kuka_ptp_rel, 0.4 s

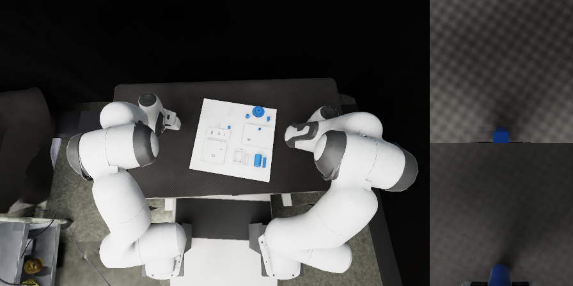R joints -19 26 0 -139 -3 165 40, 454 -400 43, 0 -1 -100, -19 -98 1, 16. L joints 10 33 -4 -129 8 162 53, 525 298 26, 0 1 -100, -17 -99 -1, 9. Camera 48 29 1173, 32 0 -95, 0 -100 0

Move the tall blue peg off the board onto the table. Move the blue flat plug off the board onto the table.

R: PTP_REL {A1 0.04, A2 0.83, A3 -0.06, A4 0.25, A5 -0.07, A6 0.58, A7 0.13}
R: GRIP(0.0)
L: PTP_REL {A1 -0.04, A2 0.13, A3 0.04, A4 0.01, A5 0.01, A6 0.11, A7 -0.08}
L: GRIP(0.0)
